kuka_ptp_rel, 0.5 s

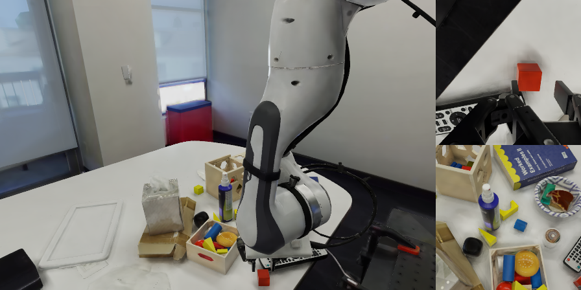R joints 21 41 -3 -142 40 187 27, 418 44 61, 7 -9 -99, 77 64 0, 46. Camera 155 523 610, 60 -71 -36, -77 -64 -3

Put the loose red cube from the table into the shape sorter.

PTP_REL {A1 -3.98, A2 5.12, A3 2.81, A4 3.19, A5 -0.46, A6 2.75, A7 -1.24}
GRIP(45.4)
